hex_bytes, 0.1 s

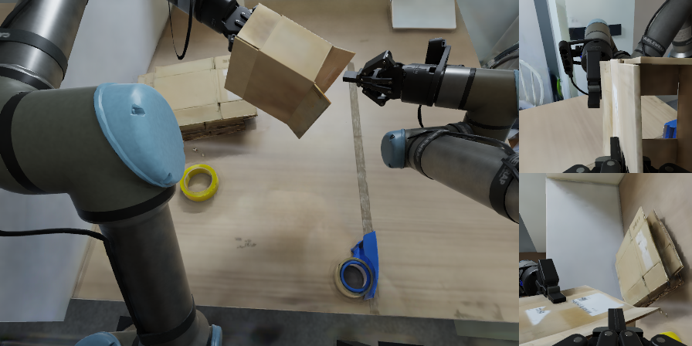R 170 492 474, -85 27 45, 24 96 -12, 0. L 10 442 517, 84 31 -44, -47 0 -88, 4. Camera 788, -5 89 44, 100 5 0

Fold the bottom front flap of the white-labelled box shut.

7D57CE843800800800FFF800800800800800800FF7
